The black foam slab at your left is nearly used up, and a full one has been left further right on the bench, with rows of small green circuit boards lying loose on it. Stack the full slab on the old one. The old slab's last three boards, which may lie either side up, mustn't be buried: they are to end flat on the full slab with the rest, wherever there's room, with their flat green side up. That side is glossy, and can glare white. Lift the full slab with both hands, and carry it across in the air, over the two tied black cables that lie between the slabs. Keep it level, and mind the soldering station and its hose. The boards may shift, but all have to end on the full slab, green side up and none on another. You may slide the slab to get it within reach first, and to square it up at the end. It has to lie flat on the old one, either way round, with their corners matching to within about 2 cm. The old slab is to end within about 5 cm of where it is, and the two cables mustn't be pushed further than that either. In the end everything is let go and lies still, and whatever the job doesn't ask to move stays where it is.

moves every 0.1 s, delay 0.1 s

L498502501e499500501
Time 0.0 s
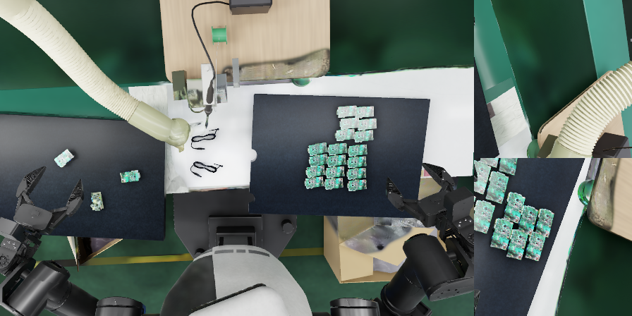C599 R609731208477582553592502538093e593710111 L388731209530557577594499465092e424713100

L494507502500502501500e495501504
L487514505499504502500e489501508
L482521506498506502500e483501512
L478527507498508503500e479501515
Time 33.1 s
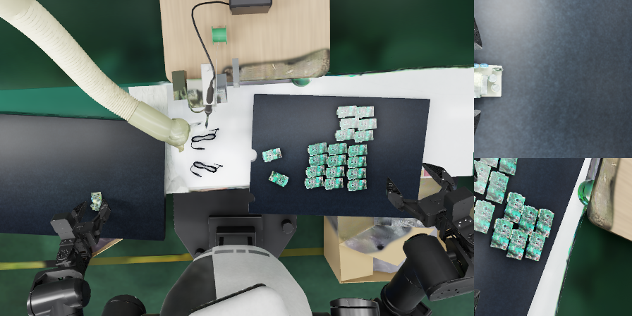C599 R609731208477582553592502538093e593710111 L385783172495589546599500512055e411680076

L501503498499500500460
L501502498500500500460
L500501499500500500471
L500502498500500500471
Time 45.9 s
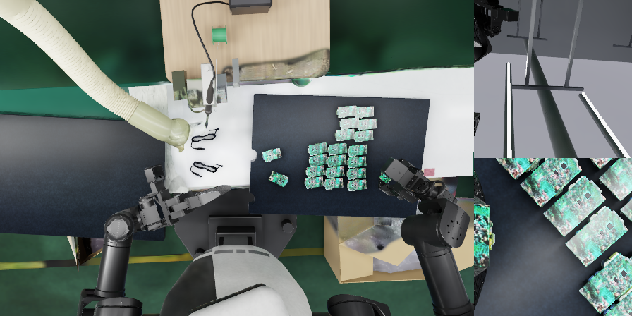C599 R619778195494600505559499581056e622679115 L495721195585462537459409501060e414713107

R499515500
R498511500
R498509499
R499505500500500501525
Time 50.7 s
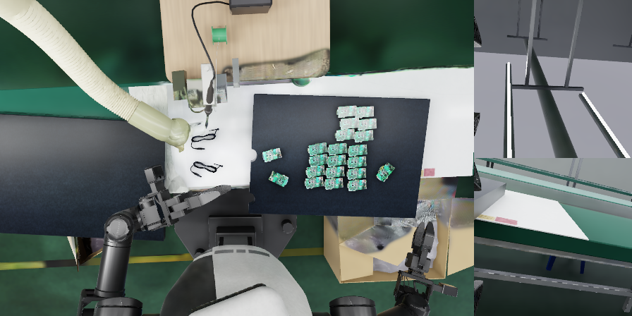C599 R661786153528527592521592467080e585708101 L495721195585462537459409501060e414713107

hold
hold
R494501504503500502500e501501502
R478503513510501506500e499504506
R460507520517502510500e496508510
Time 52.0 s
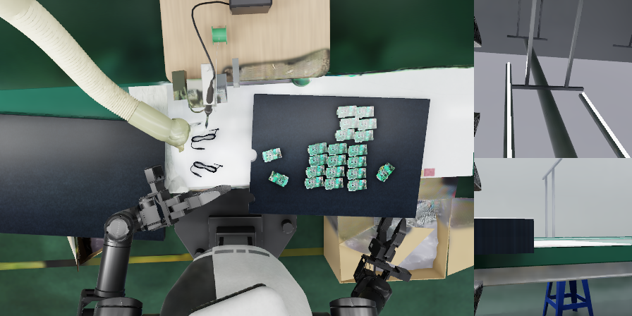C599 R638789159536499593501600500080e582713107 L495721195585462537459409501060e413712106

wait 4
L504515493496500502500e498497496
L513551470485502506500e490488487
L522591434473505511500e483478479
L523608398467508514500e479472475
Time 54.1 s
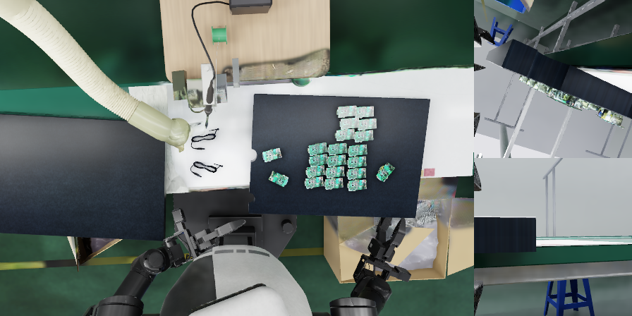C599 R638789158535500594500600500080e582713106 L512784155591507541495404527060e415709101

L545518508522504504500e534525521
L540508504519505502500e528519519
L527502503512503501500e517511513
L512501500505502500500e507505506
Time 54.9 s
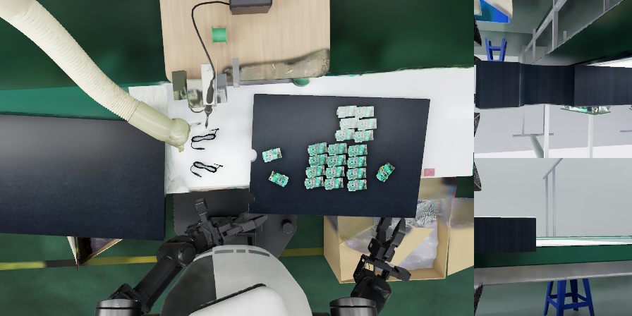C599 R638789158535500594500600500080e582713107 L528789157593500537500400500060e426718108

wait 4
R502500505500499500486 L501500507500497500506
R504499510500499500486 L503499512500494500506
R505498514500499500488 L504499515500493500505
R505498514500500500495 L504500514499493500500
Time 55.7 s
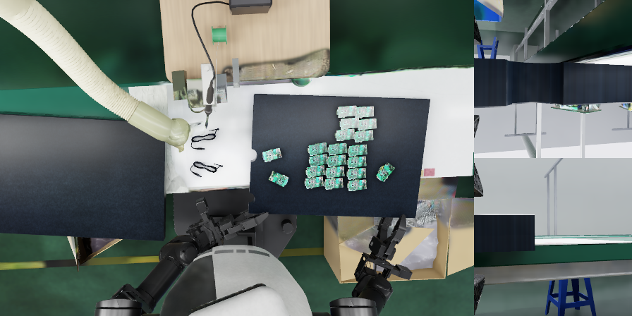C599 R639789161534500594500600500069e582713107 L528789161591500542500400500064e428718107

R504499510 L503500512499494500500
R504498509 L503500511500495500500e502502503
R505498511 L503501513500494501500e502502504
R505497513 L505500511500495501500
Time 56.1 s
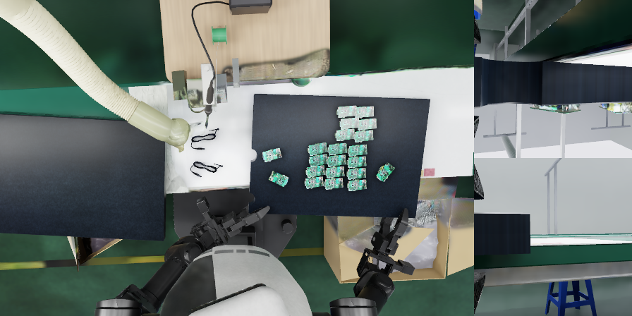C599 R640789166534501594500600499066e581714107 L529789167586500551500400500065e431718107

R505498513 L506499511500494500500
R504498511 L505499510500495499500
R503498506501500500460 L502500505499497499460
R502498502501500500460e505498501 L499501502500499500460
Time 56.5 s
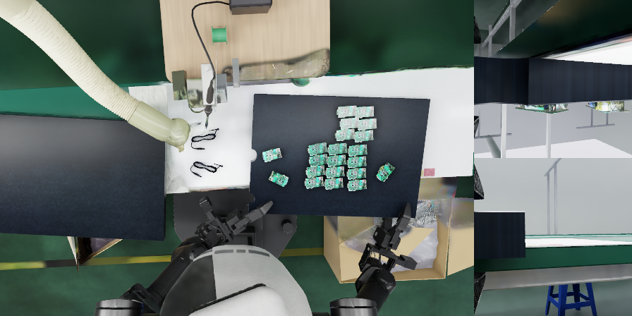C599 R642789170534500594500600500059e582714108 L532789171583500556500400500058e434719108

R501500500500500500460 L499500501500500501460e496501503
R498501500499498500460 L499500500500500500461e496501503
R499498500500499500471 L500500500500500500471
R500498501501499500472 L501500500500500500473
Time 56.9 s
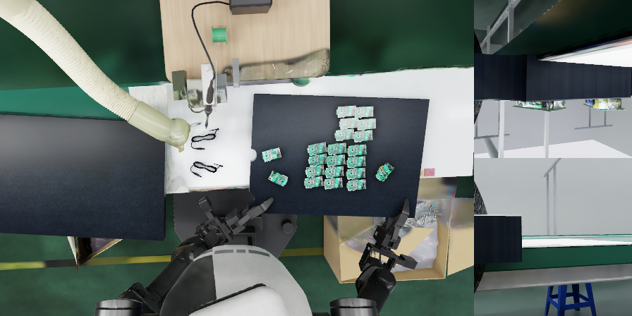C599 R642789170534501594500600499028e582714108 L531789171583500556500400500028e433719108

R500498500501500500472 L501500500500500500473
R500499501500500500472 L501500500500500500473
R500493499502500500490 L500494499501500500490
R499488497503500500490 L500488496503500500490
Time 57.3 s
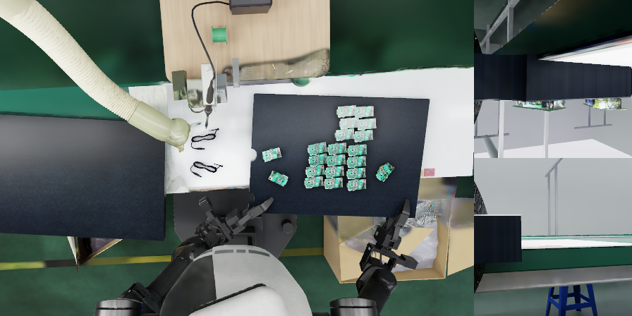C599 R642789170534500594500600500028e582714107 L531789171583500556500400500028e433719108

R499484496504500500490 L500484495504500500490
R501482496504500499490 L501482494504500499490
R501484496504501499490 L501482495503501498490e488497499
R499486494503500500490 L499484493e485497499
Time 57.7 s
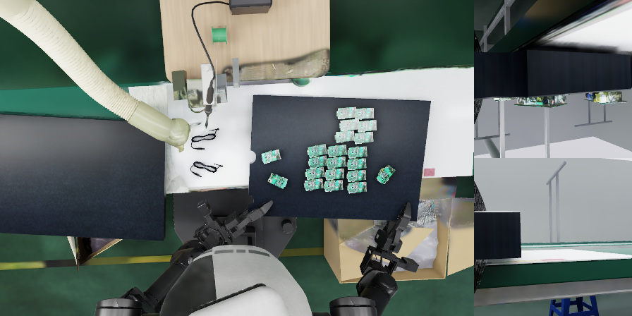C599 R641784168533497594500600503028e580712103 L530785169582499557501400497028e430717105

R497487492 L498484491
R497487490 L497484489
R496488490501499499490 L496484489
R496487490e501488483 L496484489
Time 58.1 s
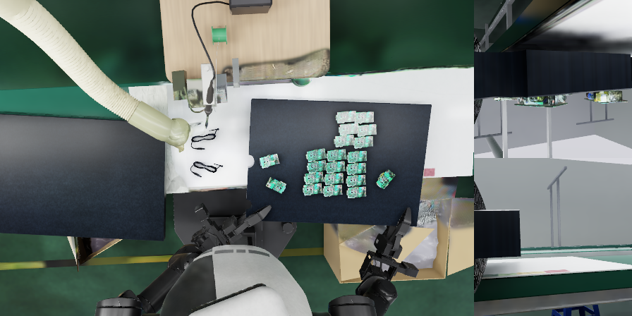C599 R639780165533496594500600505029e578710098 L528781166583499556501400496028e426715103

R496486491501499499490e501486483 L496483490
R494488491500498500490 L496485490
R497493496 L498489494
R500496499 L500493498
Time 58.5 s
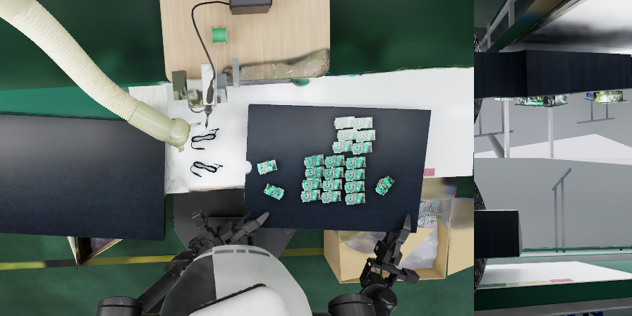C599 R637776161531496595500600505029e577706093 L526777162583499556501400496028e422712100

R501498501 L501494500
R501498501 L501494500
R501498501 L501494500
R501498501 L502494500
R501498500 L502495500
L502495500
L501496500
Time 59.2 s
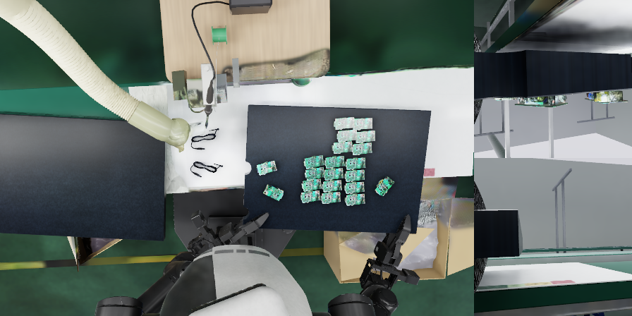C599 R637775161531495595500600505029e577705092 L526776162583498556501400496028e422712100

L501497500
L501497500
L501498500
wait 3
R496500497500498499490 L497499495
R492500493500497499490 L493499491
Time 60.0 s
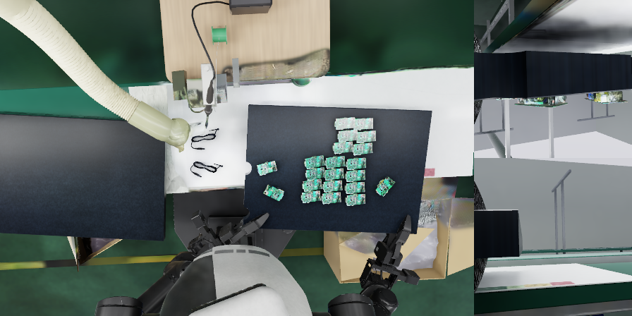C599 R637775161530494595501600506029e578705092 L526775162583497556500400495028e421712100

R490502490500496500490 L490501487
R489503489499496501490 L489502487500500501490
R488503490499496501490 L489502488
R488502489500496501490 L489502488
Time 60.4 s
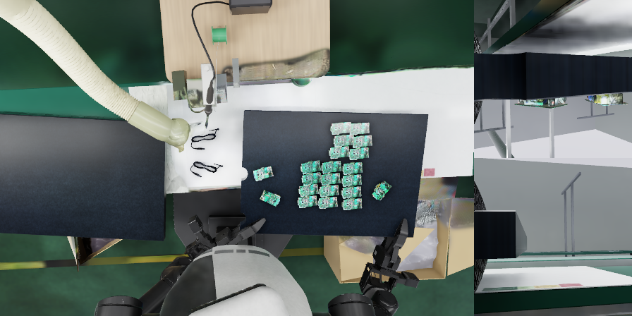C599 R634775158526494596501600506029e579705092 L523775158583497556499400495028e420710098

R488502489500495500490e510495499 L489502488
R489502491499496501490e510494499 L490502490501500501490
R487503492499495501490 L489503491
R486503492499494501490 L487504491
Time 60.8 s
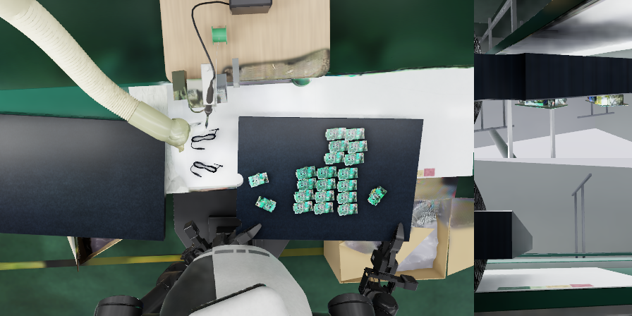C599 R630774155521493597501600507029e582703092 L520774153583496556499400494028e418708096

R485504492498494501490 L486504490500499501490
R484504492499494501490 L485504490
R484503491499494500490 L485504490500499501490
R485503492499494500490 L486504491
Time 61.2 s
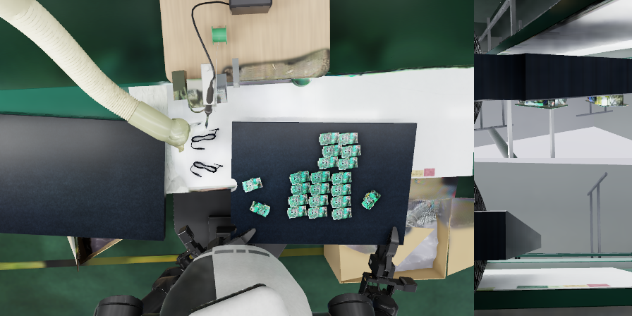C599 R625774152514493599501600507029e583703092 L515774150582496557499400494028e416706095

R485503492499494501490 L486503491500498501490
R487504492498495501490 L488503492
R486504495499495501490 L486504495
R483502495499495500490 L484503497500498501490
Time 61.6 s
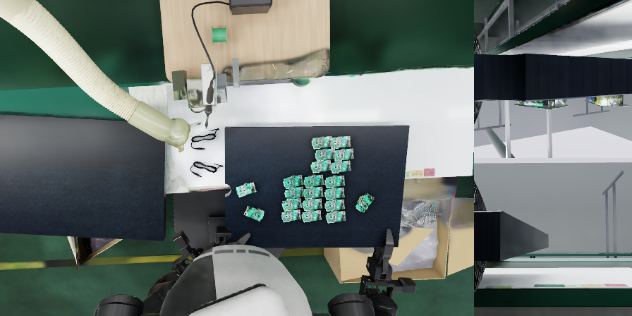C599 R621774150507493600501600507029e584702092 L511775146581496558499400494028e415704093

R482503496499494500490 L483503497500497502490
R482503495499494501490 L483503497500497502490
R481503495499494501490 L482504498500497501490
R481502495499494501490 L481504499500496501490
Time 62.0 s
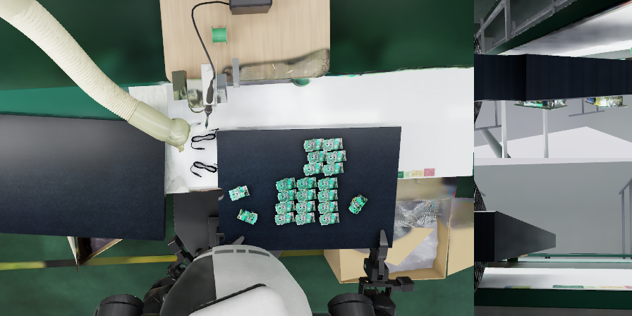C599 R616774149500492600501600508029e585702092 L506774144580496560499400494028e413702092

R481503495498494501490 L481504499500496502490
R486503495498495500490 L486504500500497502490
R485503496499495500490 L486504501
R483502497499495501490 L483504502500498501490
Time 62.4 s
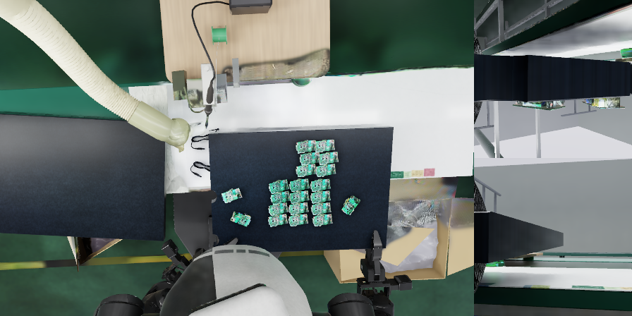C599 R611775149493493599501600507029e585701091 L501774142578496562499400494028e412700091

R480502498499494501490e504495497 L481504501500497501490
R480502497499494501490e504495497 L481504500501497502490
R480503496499493501490 L481504500501498502490
R480503496499493501490 L480504501500498502490
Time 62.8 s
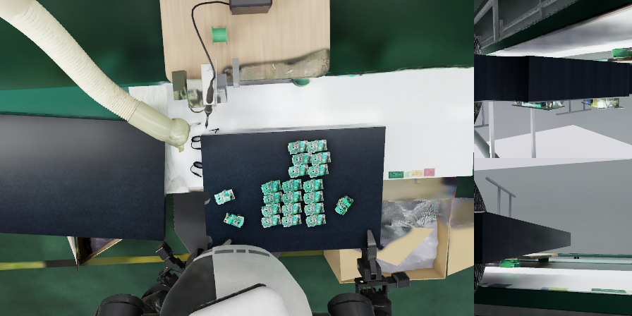C599 R605774149486492599501600508029e586700090 L495774141576495564499400494028e411699090

R480502497499493500490 L480504501500497502490
R486501498499496500490 L486503502
R486502497498496501490 L486504502
R483502496499495501490 L483504502
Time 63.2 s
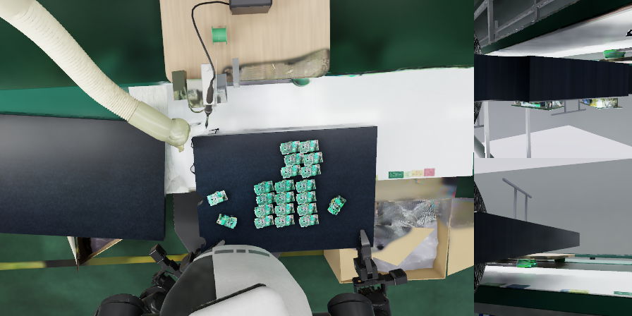C599 R600774150479493598501600508029e586700090 L490774141575495566499400494028e409698090

R480502496499494500490 L480504502
R481502496499494500490 L481504502
R481502496499494501490 L481504501
R481502496499493501490 L480504501
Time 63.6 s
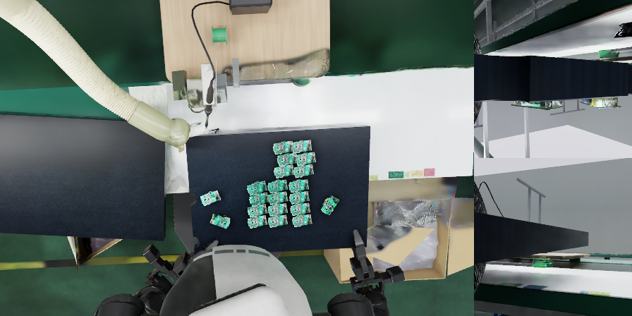C599 R594775149473493596501600508029e586699089 L485774141575495566499400494028e407697091

R481501496499493500490 L480504501
R485501496499495500490 L485504501
R485501496499496500490 L485504501
R483502496499495500490 L482504501
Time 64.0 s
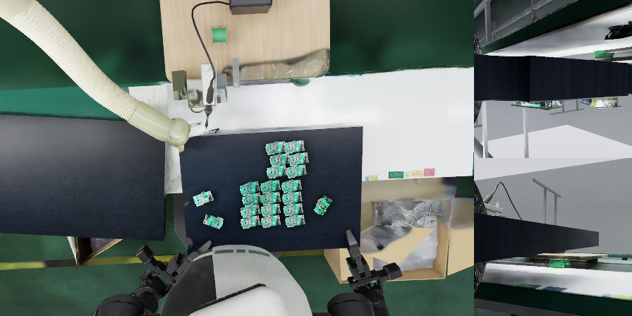C599 R588775149466493594501600508029e586698089 L479774140575495566499400494028e405696091

R481502496499494501490 L480504501500499501490
R481502496499494501490 L480504501
R481501496499494500490 L481503501
R481501495499494500490 L480503501
